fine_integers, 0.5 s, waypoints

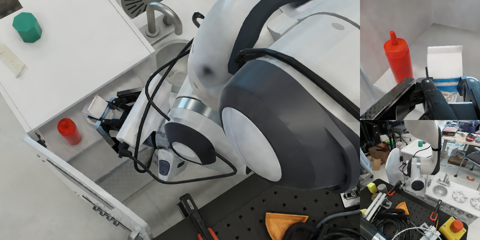R 610 192 -158, 76 52 -39, 56 -83 -2, 33. Camera 228 231 760, 29 -17 -94, -51 -86 0
61033,19203,-15844,-22682,-6816,-14937,3272

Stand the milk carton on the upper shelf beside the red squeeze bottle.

61781,19073,-16059,-22716,-6970,-15091,0
